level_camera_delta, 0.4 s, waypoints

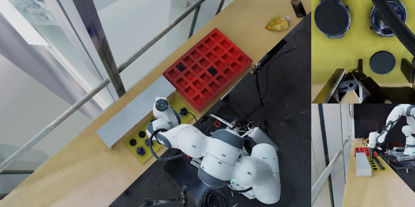R 37 1446 314, 0 100 1, -73 0 -68, 64. Camera 1466, 1 96 28, 100 -1 0

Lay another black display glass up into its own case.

R498502499499501500499
